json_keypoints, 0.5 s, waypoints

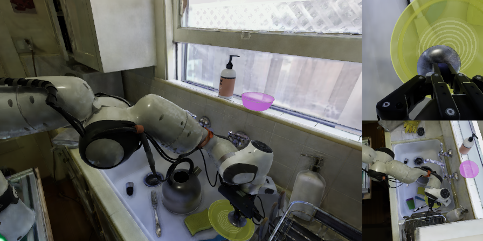R 654 -345 -117, -5 3 -100, 5 100 3, 15. Camera 173 -534 559, 58 67 -47, 76 -65 1
{"arm": {"points": [660.0, -348.2, 2.7, 653.2, -362.3, -117.6, 655.0, -326.9, -116.7]}}

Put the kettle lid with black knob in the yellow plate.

{"arm": {"points": [661.2, -347.9, 1.4, 653.8, -371.3, -119.5, 655.5, -313.7, -117.0]}}
